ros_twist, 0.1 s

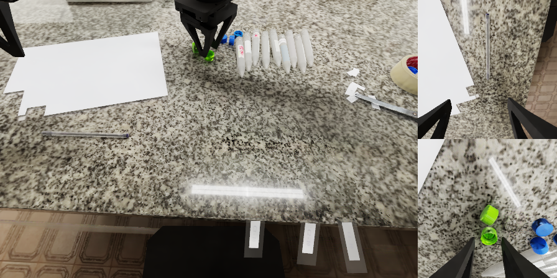R 568 28 27, -1 1 -100, 79 -61 -1, 34. L 388 265 119, 1 0 -100, -100 3 -1, 69. Base. Camera 220 27 258, 50 0 -87, 1 -100 1

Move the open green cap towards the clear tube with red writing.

right_twist: {linear: {x: 0.002, y: -0.003, z: -0.024}, angular: {x: 0.00, y: 0.00, z: 0.00}}
right_gripper: {position: 0.035}
left_twist: {linear: {x: 0.000, y: 0.000, z: 0.000}, angular: {x: 0.00, y: 0.00, z: 0.00}}
left_gripper: {position: 0.070}
cmd_vel: {linear: {x: 0.000, y: 0.000}, angular: {z: 0.00}}
